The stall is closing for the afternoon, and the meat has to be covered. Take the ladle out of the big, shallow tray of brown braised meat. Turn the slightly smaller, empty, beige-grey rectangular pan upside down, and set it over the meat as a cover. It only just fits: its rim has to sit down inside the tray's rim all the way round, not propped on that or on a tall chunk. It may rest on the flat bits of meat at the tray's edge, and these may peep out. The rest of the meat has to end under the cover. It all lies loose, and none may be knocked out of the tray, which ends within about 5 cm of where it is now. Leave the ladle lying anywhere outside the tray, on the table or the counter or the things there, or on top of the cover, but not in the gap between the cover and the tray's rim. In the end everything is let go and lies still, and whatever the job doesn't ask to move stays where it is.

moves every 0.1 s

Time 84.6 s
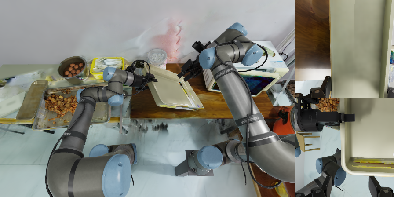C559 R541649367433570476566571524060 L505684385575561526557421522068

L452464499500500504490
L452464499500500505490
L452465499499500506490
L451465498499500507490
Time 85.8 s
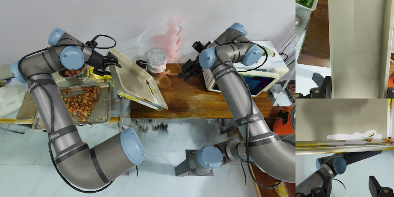C559 R541649367433570476566571524060 L453649381556581520576441528068

L450467498497500510490
L450467498497500511490
L451467498496500512490
L451467498496500512490
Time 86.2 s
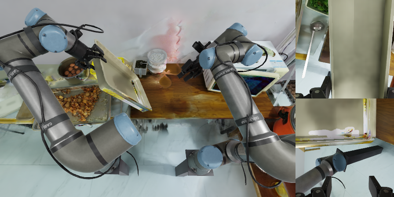C559 R541649367433570476566571524060 L435637380544588516583453531068

L451468498495500514490
L451469498495500515490
L463479498496501512490
L475487499498501508490
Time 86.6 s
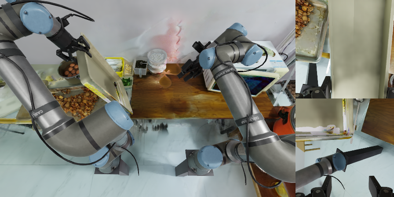C559 R541649367433571476566571524060 L420627379530595510589468533068

L485495500499501505490
L484494500499500505490
L483495500499500505490
L483494499499500504490
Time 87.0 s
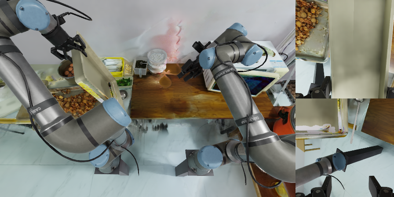C559 R541649367433570476566571524060 L414626379525596509591474533068

L484494500499501504490
L484496500499501503490
L484499500499501503490
L483501500
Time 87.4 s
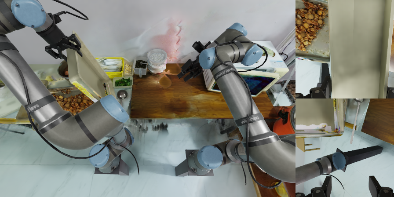C559 R541649367433571476566571524060 L408625379521598507592478532068

L483500501500501502490
L482500501500501502490
L483500501500502503490
L482501501
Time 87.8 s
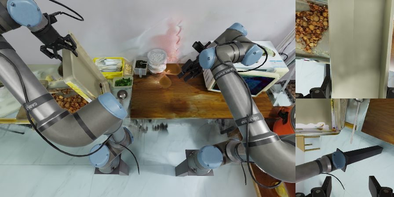C559 R541649367433571476566571524060 L402625379519598506593480531068

L484500501
L483500500499501502490
L484500500
L483501500
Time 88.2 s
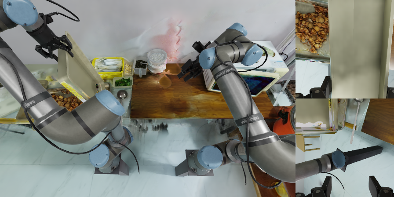C559 R541649367433571476566571524060 L396625379517598505594482530068

L483501501500501502490
L482500501
L482500501500501503490
L482500500
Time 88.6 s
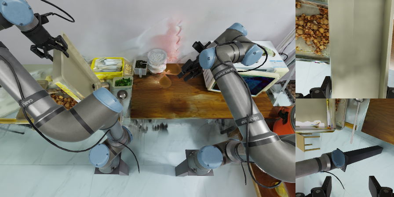C559 R541649367433571476566571524060 L390626379515599505594484529068

L484500501500501502490
L483500501500502502490
L483500501500502502490
L482500500499501502490
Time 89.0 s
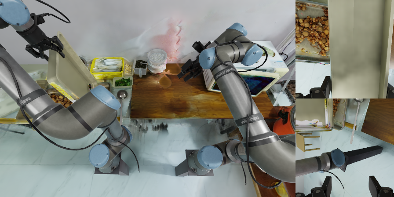C559 R541649367433571476566571524060 L384626379514599504595486528068

L483500500499501502490
L483500501
L483501501500501502490
L482500501500501503490
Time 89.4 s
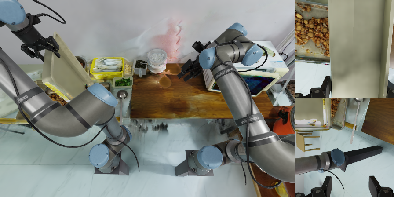C559 R541649367433571476566571524060 L379626379512599504595487527068

L483501500500501503490
L483501500
L483500501500501502490
L483500501
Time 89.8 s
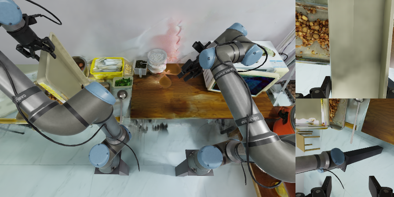C559 R541649367433571476566571524060 L373627379510599503596490526068

L483500500499502502490
L483500500499501502490
L482500500
L482500501500501502490
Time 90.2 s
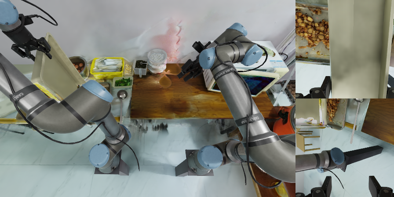C559 R541649367433571476566571524060 L367627379508600502596492525068

L483500501
L483500501500502503490
L483500500
L482500500500501503490
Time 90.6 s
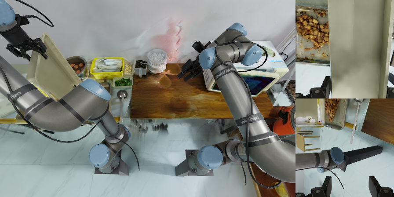C559 R541649367433571476566571524060 L361628380506600502597494523068

L483501500
L483500501499501502490
L482500501499501502490
L482500500499502503490
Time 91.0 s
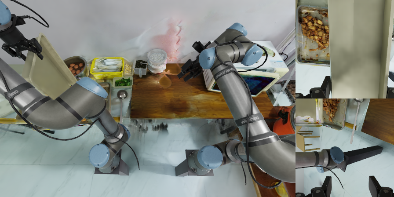C559 R541649367433571476566571524060 L355628380504600501597496522068

L483501500
L484500500
L483500501500501502490
L483500500
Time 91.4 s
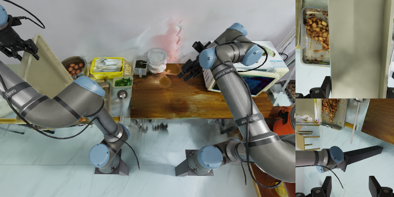C559 R541649367433571476566571524060 L349629380502600501598498521068

L482500501499501503490
L482500500
L482500501499501502490
L482501500500501502490
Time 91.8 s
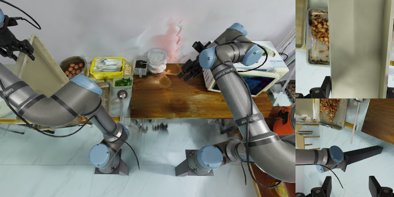C559 R541649367433571476566571524060 L344629380500600500598500521068

L484501501
L483501500500501502490
L484501501500501502490
L482500500499502503490
